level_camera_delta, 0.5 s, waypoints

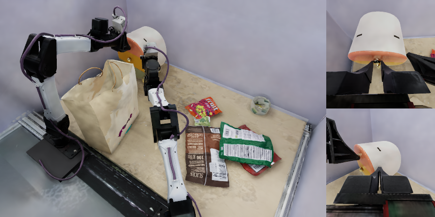R -77 611 943, -15 -27 95, 99 1 16, 0. L -187 597 996, 57 36 74, 79 0 -61, 22. Camera 819, 0 73 68, 100 0 0

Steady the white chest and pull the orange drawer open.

R500508501498499499500 L473505457498503501478
